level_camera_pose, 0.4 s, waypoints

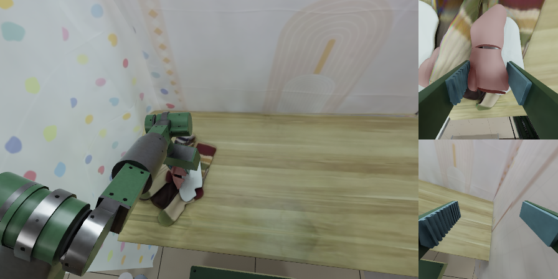R 486 466 -13, 10 40 91, 96 -28 2, 86. L -183 751 271, 0 100 0, 97 0 -26, 49. Camera 817, -10 89 44, 99 12 0
R622617247510540591596472502086 L454688318500600500597500474049

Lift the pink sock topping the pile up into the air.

L454685318500600500596500473045
